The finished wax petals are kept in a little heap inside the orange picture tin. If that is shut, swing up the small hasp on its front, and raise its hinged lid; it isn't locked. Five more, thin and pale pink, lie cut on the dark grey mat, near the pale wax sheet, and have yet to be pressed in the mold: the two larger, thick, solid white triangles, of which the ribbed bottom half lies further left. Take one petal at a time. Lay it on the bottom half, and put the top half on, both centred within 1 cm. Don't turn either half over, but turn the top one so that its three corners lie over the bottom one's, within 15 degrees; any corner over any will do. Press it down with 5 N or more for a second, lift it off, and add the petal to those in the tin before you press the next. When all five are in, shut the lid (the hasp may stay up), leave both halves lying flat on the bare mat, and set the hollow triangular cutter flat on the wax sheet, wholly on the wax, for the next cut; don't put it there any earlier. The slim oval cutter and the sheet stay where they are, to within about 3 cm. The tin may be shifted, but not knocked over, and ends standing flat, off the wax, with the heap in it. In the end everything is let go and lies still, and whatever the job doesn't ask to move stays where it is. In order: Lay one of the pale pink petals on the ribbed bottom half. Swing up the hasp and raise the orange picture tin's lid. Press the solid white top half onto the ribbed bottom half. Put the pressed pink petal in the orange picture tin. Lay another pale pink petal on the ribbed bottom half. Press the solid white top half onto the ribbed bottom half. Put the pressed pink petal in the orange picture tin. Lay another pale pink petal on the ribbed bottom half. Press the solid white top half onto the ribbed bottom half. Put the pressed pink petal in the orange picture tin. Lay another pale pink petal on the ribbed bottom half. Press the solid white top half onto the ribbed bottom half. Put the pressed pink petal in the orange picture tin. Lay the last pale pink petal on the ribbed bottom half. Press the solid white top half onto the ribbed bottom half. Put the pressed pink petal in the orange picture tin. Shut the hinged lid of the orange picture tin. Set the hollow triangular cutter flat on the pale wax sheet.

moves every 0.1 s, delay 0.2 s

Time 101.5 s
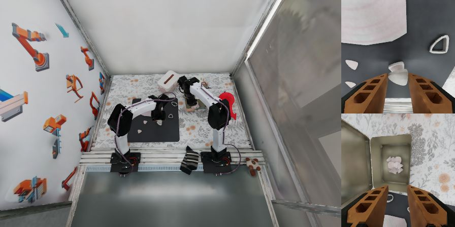C561 R536709387523595522513520403034 L471734355500600499600500505037

L499507500
L501502501
hold
hold
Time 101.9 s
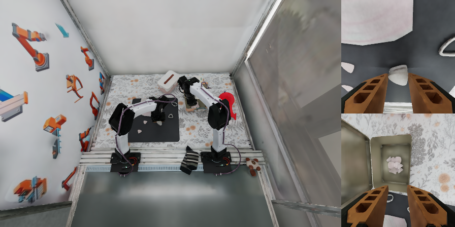C561 R536709387523595522513520403034 L471737355500600499600500505037

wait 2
L499502499
L499504499
L498511496498500501500
L495517494497500502500
